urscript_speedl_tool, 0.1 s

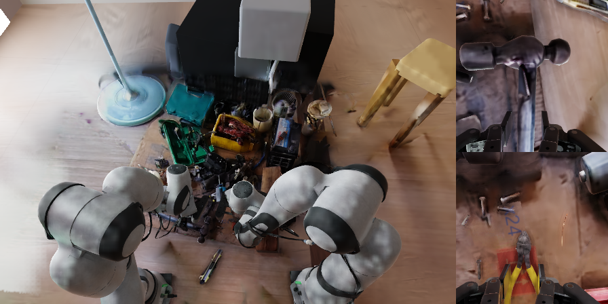R 46 1176 370, 0 100 0, 31 0 95, 37. L -188 1163 353, 0 96 -30, -33 -28 -90, 40. Camera 1187, 0 84 54, 100 1 0

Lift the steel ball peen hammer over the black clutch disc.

speedl(in_tool([0.000, 0.000, 0.000, 0.00, 0.00, 0.00]), a=5) # right
rq_move(255) # right
speedl(in_tool([0.000, 0.000, 0.000, 0.00, 0.00, 0.00]), a=5) # left
rq_move(141) # left
